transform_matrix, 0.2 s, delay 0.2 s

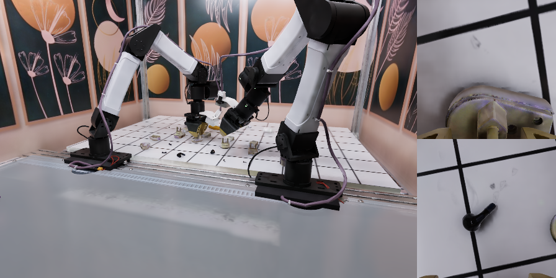R 185 -72 87, 12 62 -78, 98 -18 1, 40. L 314 84 34, 1 0 -100, -97 23 -1, 28. Camera -599 -283 295, 91 32 -28, 33 -94 0
right matrix: 0.136 0.984 0.115 0.185 0.768 -0.178 0.615 -0.072 0.626 0.005 -0.780 0.087; gripper: 0.040
left matrix: -0.225 -0.974 0.009 0.314 -0.974 0.225 -0.004 0.084 0.002 -0.010 -1.000 0.034; gripper: 0.028

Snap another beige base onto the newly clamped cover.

right matrix: 0.135 0.984 0.116 0.185 0.768 -0.178 0.616 -0.072 0.627 0.006 -0.779 0.087
left matrix: -0.225 -0.974 0.003 0.309 -0.974 0.225 -0.001 0.086 0.000 -0.004 -1.000 0.051
